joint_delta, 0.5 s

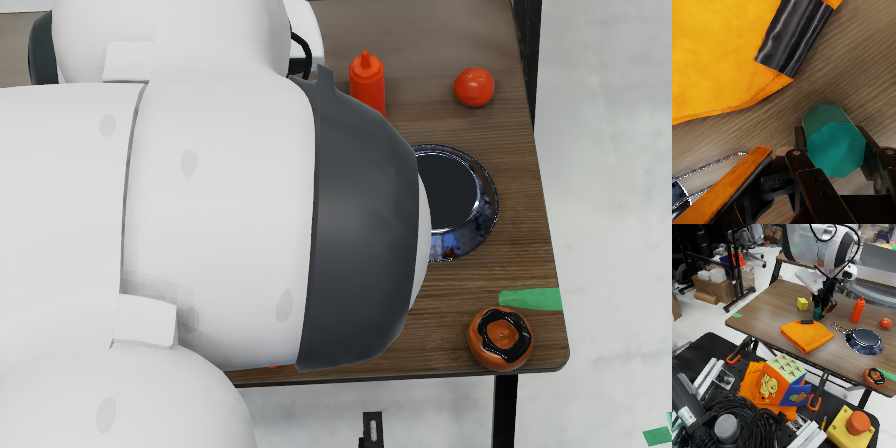R joints -3 43 5 -105 -7 147 39, 637 18 25, 0 0 -100, 54 84 0, 38. Camera 88 -87 930, 47 0 -88, 1 -100 0

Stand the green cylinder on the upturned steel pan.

R501497500496499501501462
